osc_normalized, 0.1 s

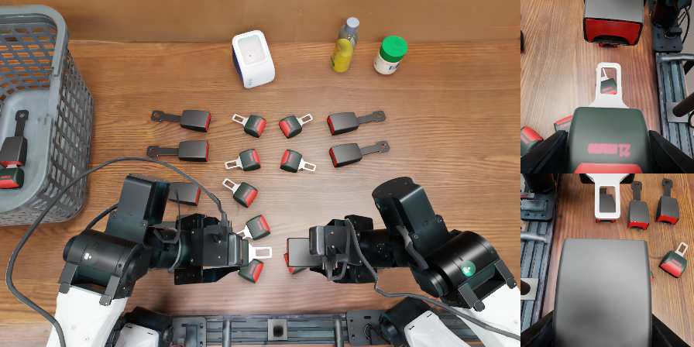R 130 -64 241, 9 70 -71, 99 -4 10, 49. L 133 81 254, 3 -75 -66, -100 0 -5, 49. Camera 35 46 888, 35 -3 -94, -4 -100 1

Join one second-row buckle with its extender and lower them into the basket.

[-0.007, 0.008, 0.013, 0.016, 0.002, 0.005, 0.40, -0.005, 0.000, 0.003, -0.007, 0.000, -0.002, 0.39]
